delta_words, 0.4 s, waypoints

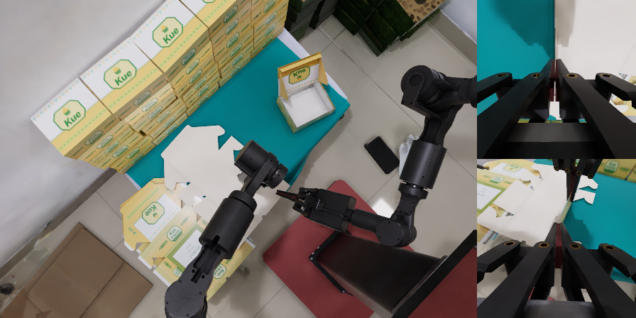R 135 1107 36, -72 64 27, 36 0 93, 0. L 22 1143 112, -18 98 13, -65 -1 -76, 1. Camera 1204, 0 99 13, 100 0 0

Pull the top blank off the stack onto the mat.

R left 43 down 5 near 33 tipaway 0 L right 0 close 1
